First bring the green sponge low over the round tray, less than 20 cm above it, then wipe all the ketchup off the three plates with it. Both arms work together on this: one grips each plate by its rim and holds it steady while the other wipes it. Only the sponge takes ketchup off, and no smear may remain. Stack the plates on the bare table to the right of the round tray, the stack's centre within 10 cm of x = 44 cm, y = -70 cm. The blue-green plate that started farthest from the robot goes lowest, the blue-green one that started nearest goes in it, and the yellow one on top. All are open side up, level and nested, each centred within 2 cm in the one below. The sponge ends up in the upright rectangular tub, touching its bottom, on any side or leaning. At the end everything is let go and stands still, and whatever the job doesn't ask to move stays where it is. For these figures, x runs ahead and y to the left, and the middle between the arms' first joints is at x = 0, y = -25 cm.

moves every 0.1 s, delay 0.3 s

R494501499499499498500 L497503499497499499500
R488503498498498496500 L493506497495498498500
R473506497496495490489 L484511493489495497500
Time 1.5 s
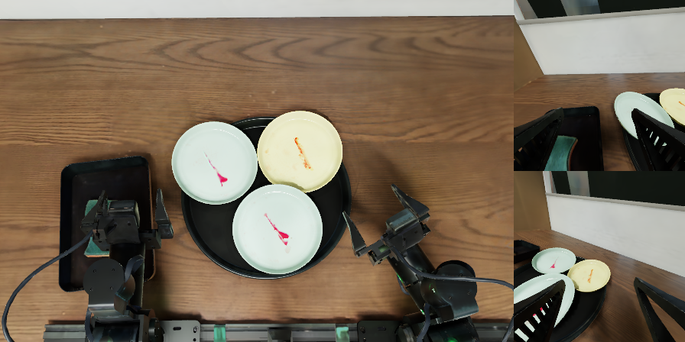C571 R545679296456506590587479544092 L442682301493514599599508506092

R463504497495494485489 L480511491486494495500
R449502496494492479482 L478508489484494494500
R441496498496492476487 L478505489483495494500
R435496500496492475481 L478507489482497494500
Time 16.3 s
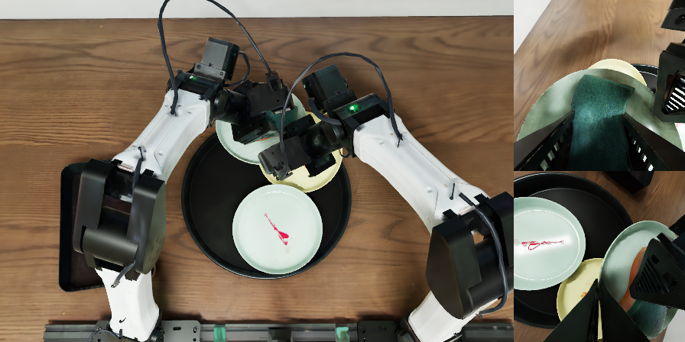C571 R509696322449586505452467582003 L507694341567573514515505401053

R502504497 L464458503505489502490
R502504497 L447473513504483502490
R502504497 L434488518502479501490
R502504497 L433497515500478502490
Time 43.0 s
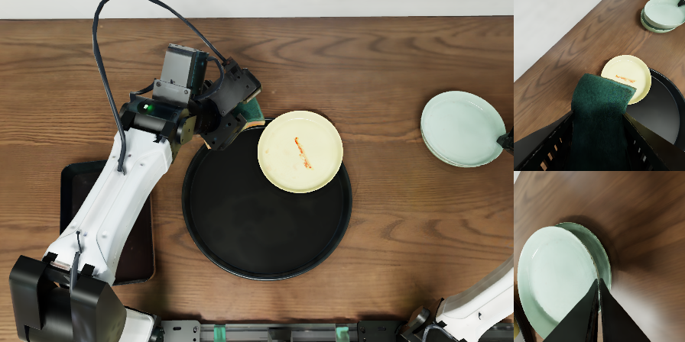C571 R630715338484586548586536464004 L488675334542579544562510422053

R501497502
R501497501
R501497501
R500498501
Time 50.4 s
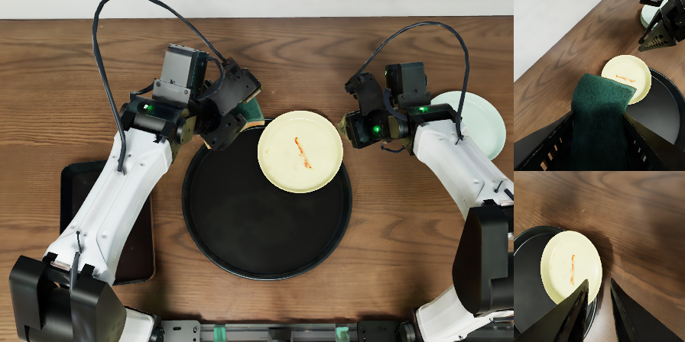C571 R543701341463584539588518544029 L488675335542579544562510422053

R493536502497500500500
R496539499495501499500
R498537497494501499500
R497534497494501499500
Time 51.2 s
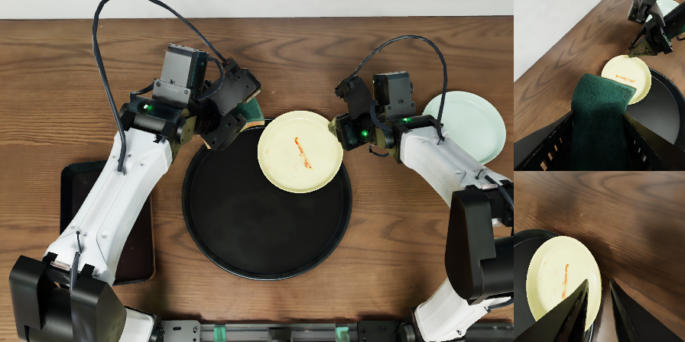C571 R540709345461580545587516547029 L488675335542579544562510422053

R500516498496500499500
R500516498496500499500
R500512498497500499500
R500507499
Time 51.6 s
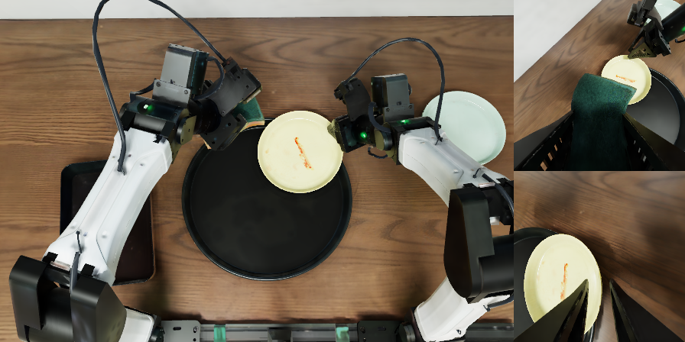C571 R540710345462581545587516546029 L488675334542579544562510422053

R500502500
hold
hold
hold
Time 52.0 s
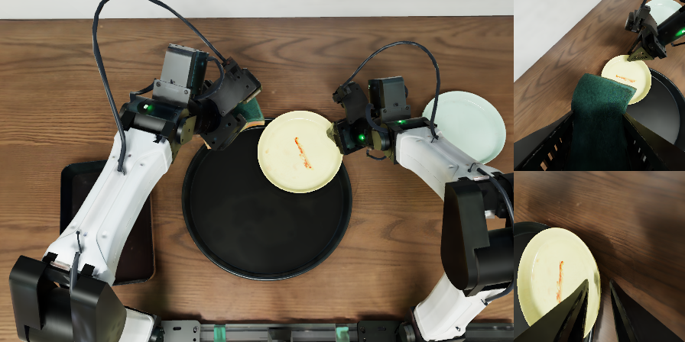C571 R540714344462582542587517546029 L488675334542579544562510422053

R500500501500500500471
R500500501500500500471
R500500501500500500492
hold
hold
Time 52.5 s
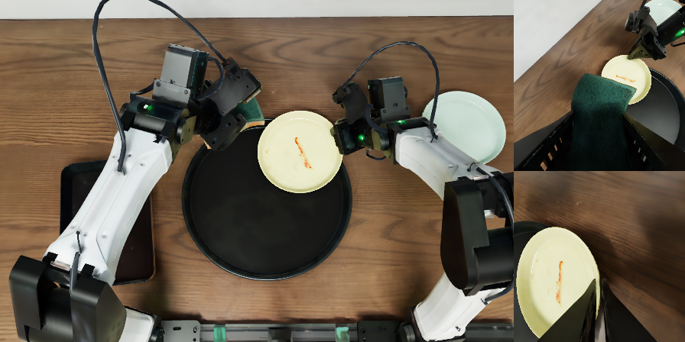C571 R540714344462583542587517546009 L488675334542579544562510422053

hold
R499488506503500501498
R498477512506500502498
R497457518510500502498
R495440523513500503498
R495432522511500503498
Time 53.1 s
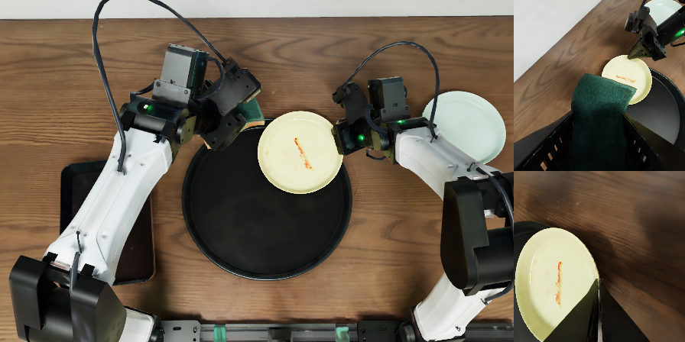C571 R540714344462583542587517546003 L488675334542579544562510422053

R494427519509499503498
R493446503500496502498 L506503501
R493466488491493502498 L513505501
R479479495488491505498 L525511502
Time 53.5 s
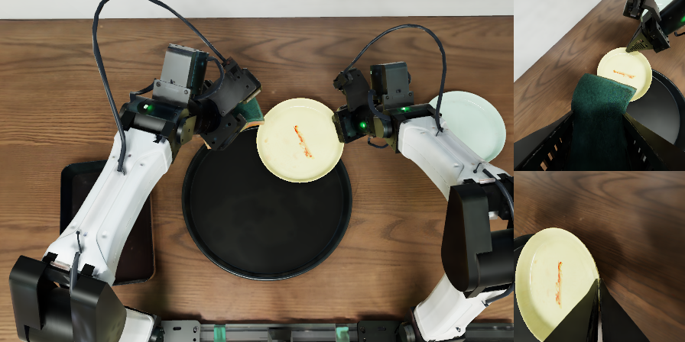C571 R539705349462581544587516546003 L488675334542579544562510422053

R464484514490490510498 L537517502500500501490
R462494520493492511498 L536520501
R468502512494495510498 L528523501496499502490
R481497505497497508498 L515519502496498502490
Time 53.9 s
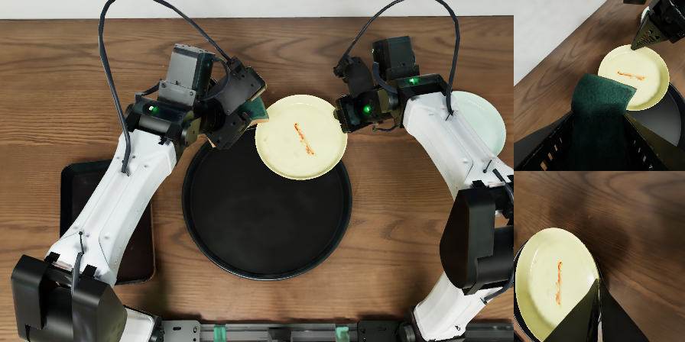C571 R537697347461587530586523546003 L492675335543578546563511423053

R489490503499499506498 L509514502498499502490
R493487501500499505498 L506509502
R493487502501499505498 L507508502
R494489501501499504498 L507508501
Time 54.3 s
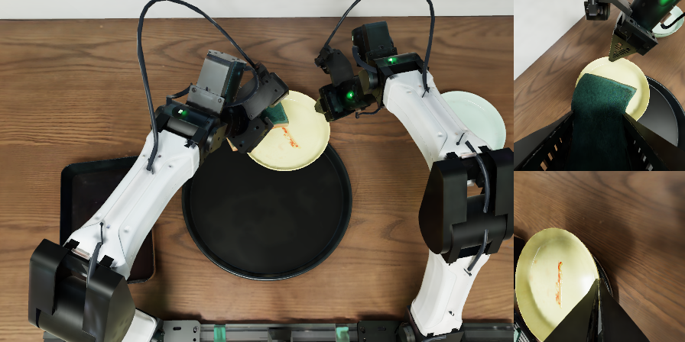C571 R529701351454586522582531549003 L499679335542579545563510423053

R495490501501500504498 L507508501
R496491501501500503498 L505507501
R497493501 L503504501
R498494501 L502502501
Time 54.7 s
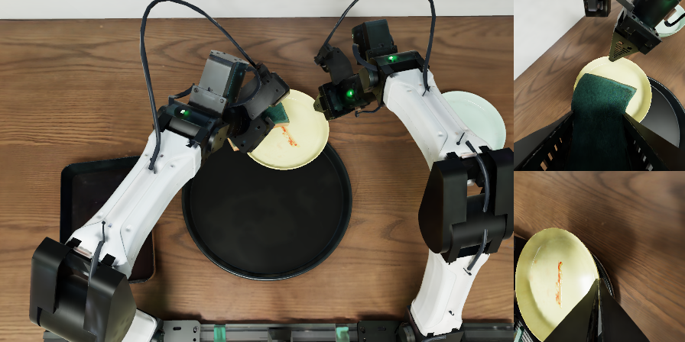C571 R528699352453585522581532549003 L500679335541579545563511423052

R499496500
R500497500
R500497500
R500497500
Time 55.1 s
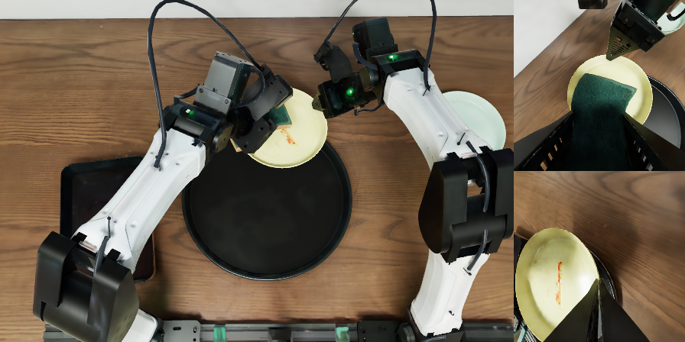C571 R527698352451584522580534549003 L501681335541580544563511423052

R500497500
R500497500
R500497500
R500497500
R500497500
R500497500
R501497500
R501497500 L507502503500502500490
R501497500 L513505506500504500490
R501498500 L525510512499508500490
L534509518500511500490
L530512515501511500490
L523516509501510501490
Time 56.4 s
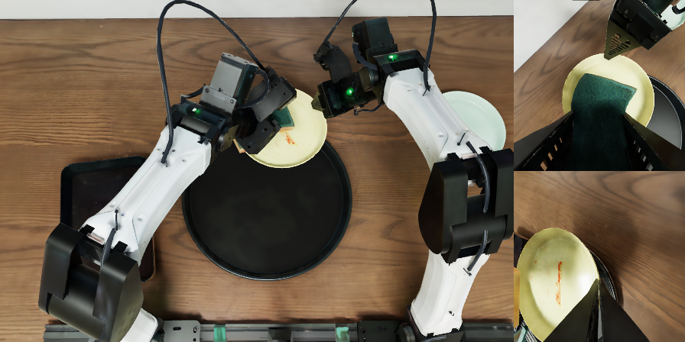C571 R527698352451584522580534549003 L503684336541581542561510422052

L510519503500507502490
L504521501501505502490
L499523499500503502490
L495532493498503504490
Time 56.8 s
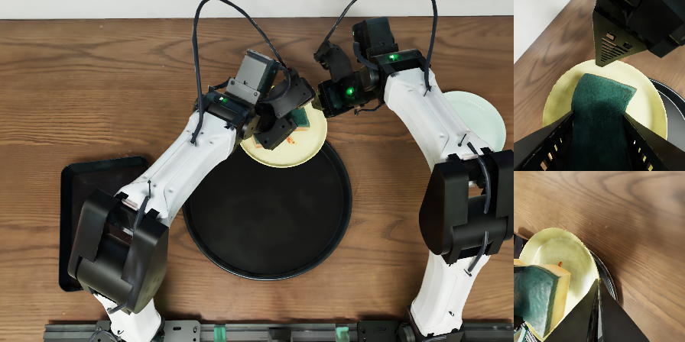C571 R527697352451584522580534549003 L511692340542583537555510417052

L499530482499502505490
L504521473502502505490
R498499499 L503517473501501504490
R495496500500499504498 L500514477499501502490
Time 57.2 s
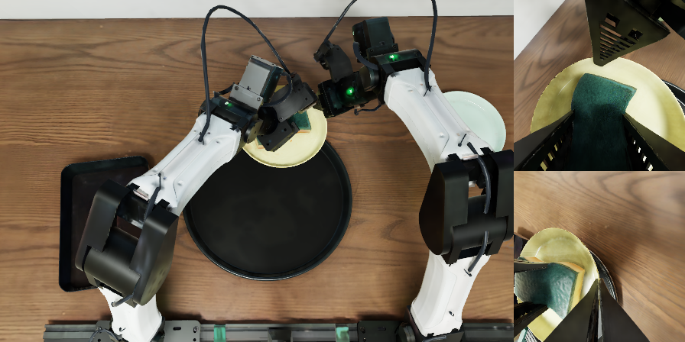C571 R528698352452585523581533549003 L513697341543581539553512416052

R495496500500499504498 L497514486498501500490
R495496500500499504498 L496514488497501499490
R496496500499499503498 L492514498494501499490
R496496499499499503498 L488513508491501498490
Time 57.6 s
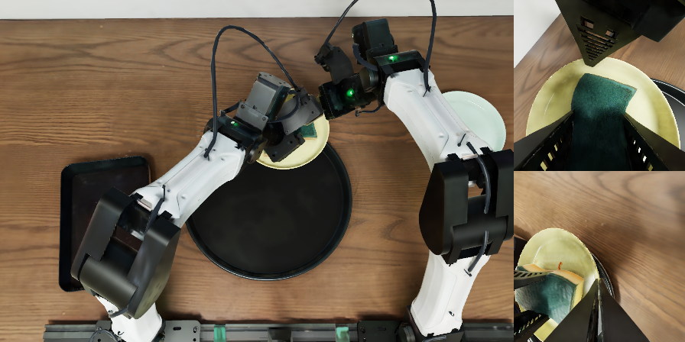C571 R529699352454586523582531549003 L515698338544578544552517417052

R496496500499499503498 L486513517489502498490
R497497500 L482513525489501499490
R498498501 L482513518492501502490
R499498501 L483514509494501505490
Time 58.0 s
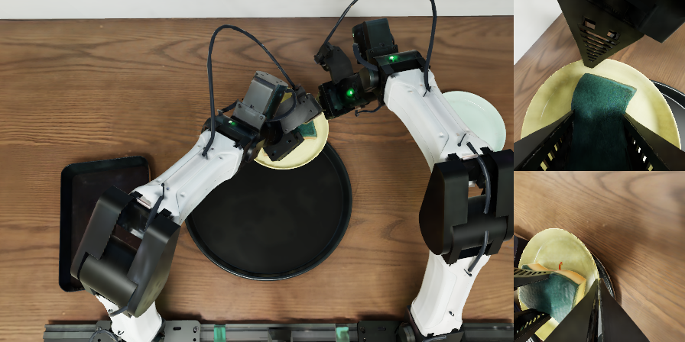C571 R528698352452585522581533549003 L515698339547578541552513416052

L485515501496501507490
L486516500496500507490
R501502502 L491516491499499506490
R501502502 L496516481502499505490
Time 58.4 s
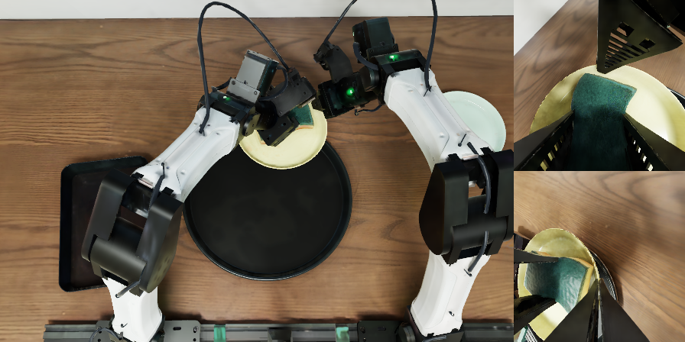C571 R527697352450584522580534550003 L514698344549580535551506414052

R501502502 L499517472504498505490
R500502501 L502516464503498505490
R500501503 L502517468500499503490
R500501503 L500518476497500501490
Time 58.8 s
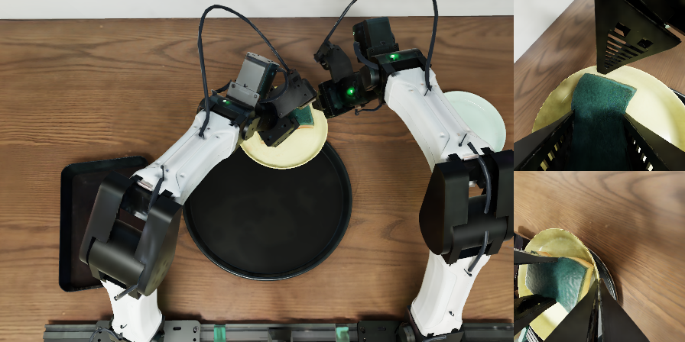C571 R527697352451584522580534549003 L514697344550578538551509414052

R500500503 L497519484496500500490
R500500502 L497518487495500499490
L493517496492500498490
L489517506490501497490
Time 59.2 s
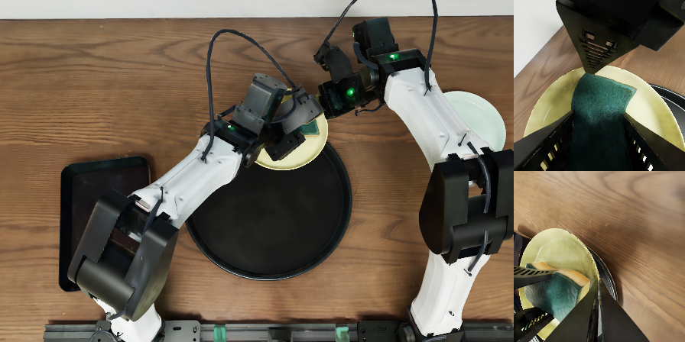C571 R527698351451585521580534550003 L516697339549574546552518417052

L486516514488502497490
L482517521487501498490
R500502496 L483516515490500502490
R500502495 L483516508493500505490
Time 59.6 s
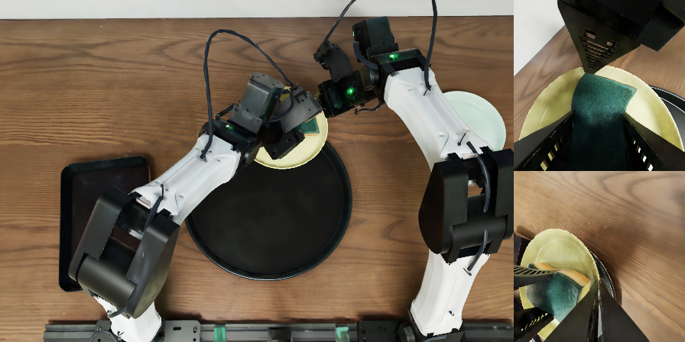C571 R527697353451584523580533550003 L517697340552573544553514416052

R500502495 L484517501494501508490
R500502497 L483516500495500510490
R500502498 L486516490497500512490
R501502499 L490516480499499513490
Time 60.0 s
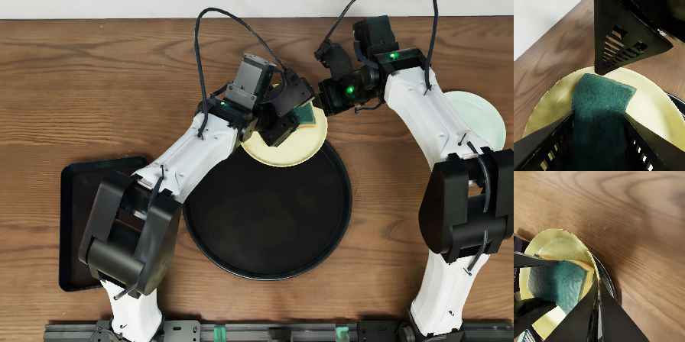C571 R527697353451584523580534549003 L515697344553576537552506415052

R502502500 L492517472501498514490
R501502500 L495517463502499515490
R502502502 L495518470500499510490
R502502502 L494519479498499506490
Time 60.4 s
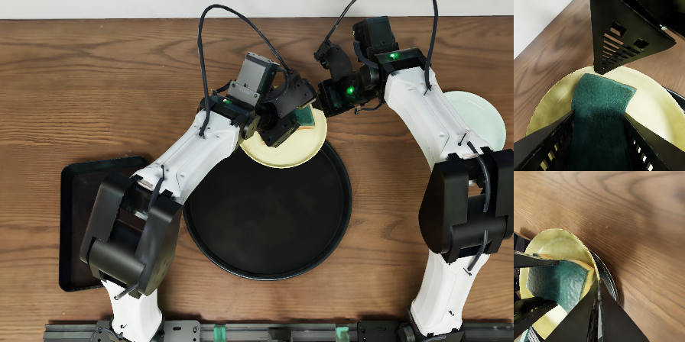C571 R527697352450584521580535549003 L515697343549579538551509415052

R502502502 L493520486497499503490
R502502501 L494519488496500501490
R501502501 L488516500493500500490
L483512513489500499490
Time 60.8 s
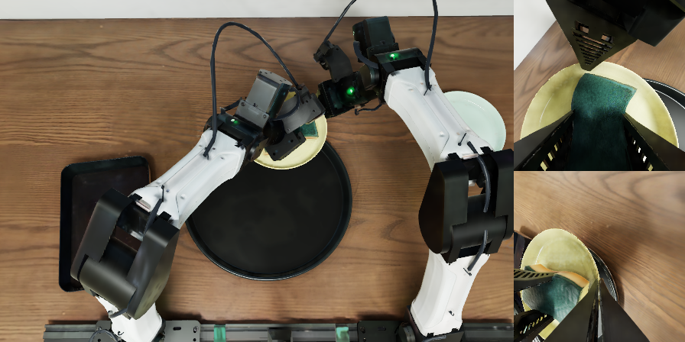C571 R527697352450584521579535550003 L516697338545578543552517416052

L489490517494501498490
R501502498 L493469519501501497490
R502503498 L496452511504501498490
R504504499 L499440507505501498490
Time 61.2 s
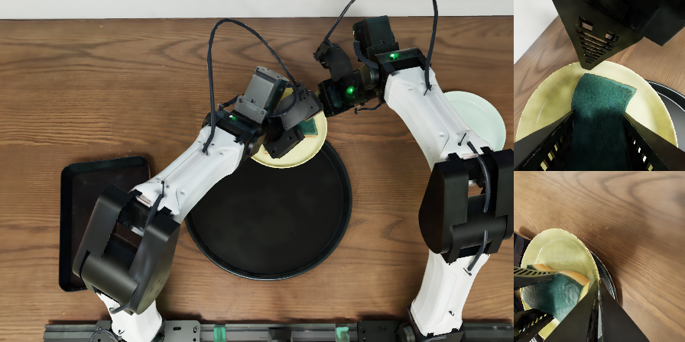C571 R527697352450584522579534550003 L516697339546579541552513416052

R504504499500501497498 L493437497504500498490
R504504499500501497498 L487434490504500498490
R504504499500501497498 L468446490505497498490
R504504499 L452459496507493497490
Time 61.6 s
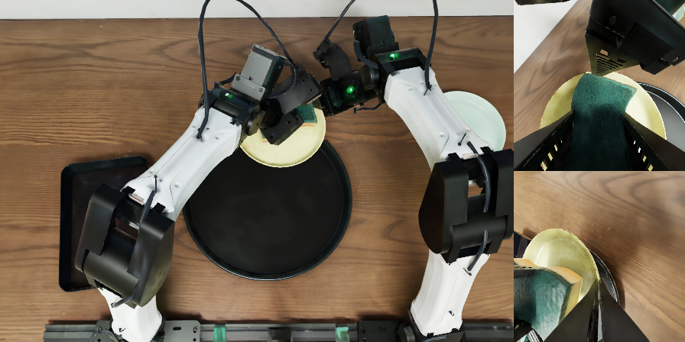C571 R526697352448583522579536550003 L514688341545581537552510415052

R503503498 L440481497504491498490
R502502498 L438501493500492500490
L453508492498495500490
L466505493499497499490
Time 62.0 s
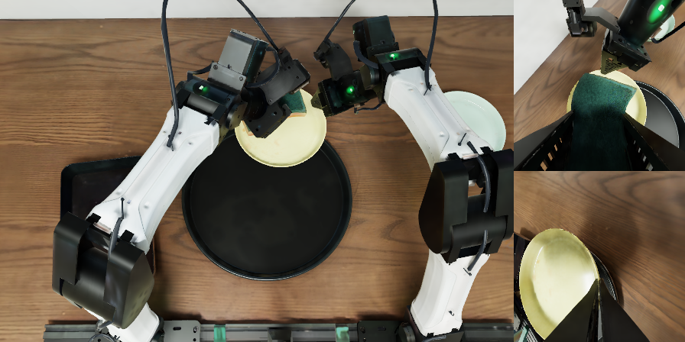C571 R527697353450583522580535549003 L508676340545579541555512418052

L482497494
L491492495502501498490
R499498500 L495490495502502498490
R499498500 L496490495502502498490
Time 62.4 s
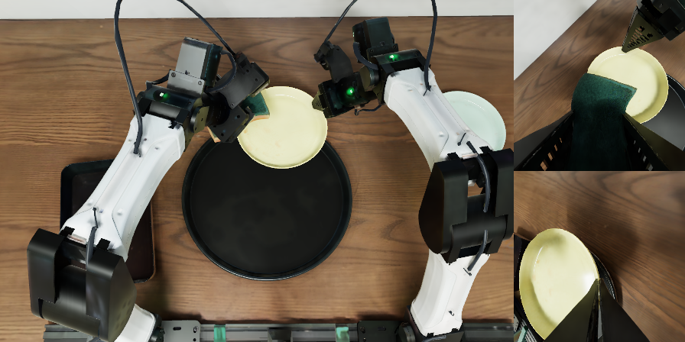C571 R527698352451584522580534549003 L490680339539582543564510424052

R499498500 L495491495502502498490
R499498500 L495491496502501498490
R499498500 L496492496
R499498500 L498496497
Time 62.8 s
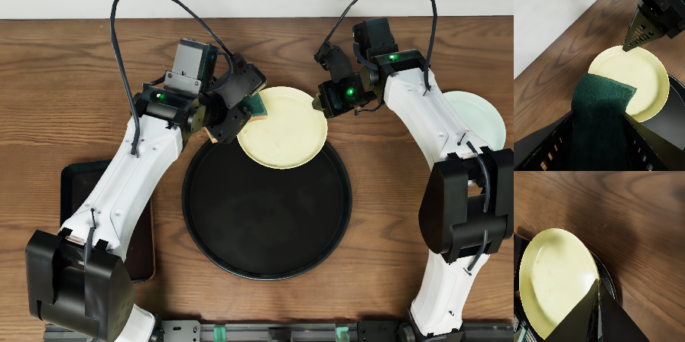C571 R527698352451584522580534549003 L489679339539581543563510423052

R499498500 L499500498
R499497501 L499502499
R499498501 L499502499
L499502499
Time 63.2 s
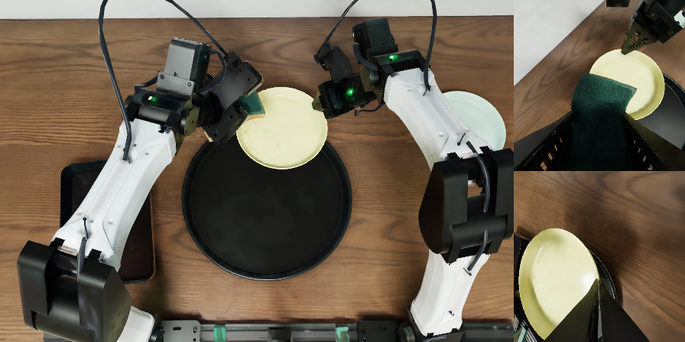C571 R527698352451584522580534549003 L489677338541579545563511423052

hold
hold
hold
R504491500502501501498
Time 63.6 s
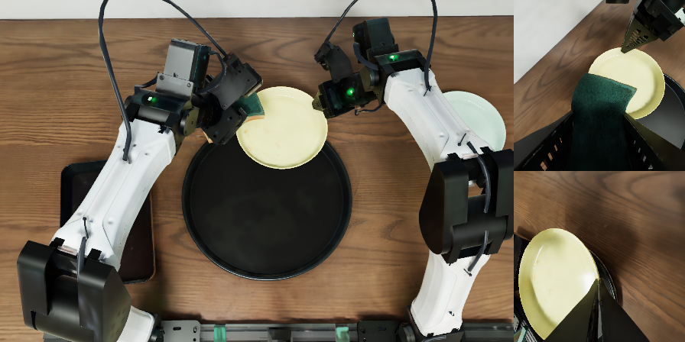C571 R527698352451584522580534549003 L488677338541580544563510423052

R509484500504502501498
R525484499504506501498 L495490496503498500490
R539489498503510501498 L491480491506496499490
R562503498499516500498 L477481483507489499490
R575513496496520500498 L466487479507483499490
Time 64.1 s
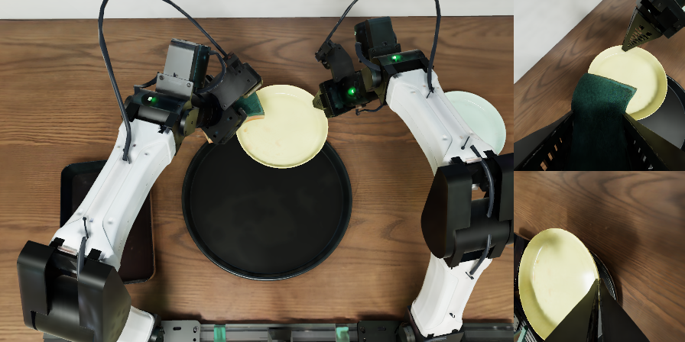C571 R528696352451584524580533549003 L488677338541580544563510423052

R582517495495522500498 L449506474503474499490
R583517494495523501498 L439519471500468499490
R582513494496523501498 L432528467498464500490
R582511494497522501498 L430527467498463500490
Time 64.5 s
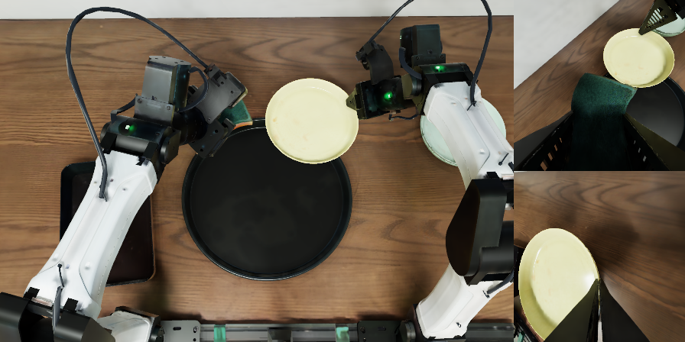C571 R548694350455583534588533535003 L481672331538575553570514430052

R581508494498522501498 L429527467498462500490
R581506493498522501498 L429526467498462500490
R581505493498522501498 L429528465497462501490
R581506494499522501498 L429529464496463501490
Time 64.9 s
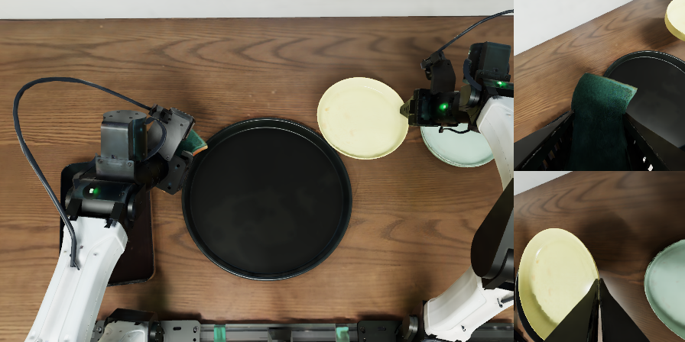C571 R576697348465583543593534510003 L459681318518576562590512458052

R580508496499521501498 L430532463495464501490
R579510499499520501498 L432534462495466500490
R569519501498516501498 L447539470496473501490
R559526500497513502498 L461543478498481501490
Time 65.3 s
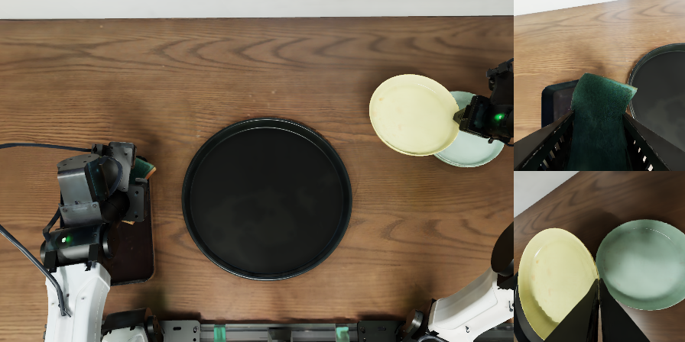C571 R599697344475583549593534489003 L438689308497578563599511492052

R547534500497509502498 L480549487498490500490
R539540501497505502498 L491553492497495500490
R527540500497502502498 L499546495496498499490
R518538500497501502498 L500537495495499499490
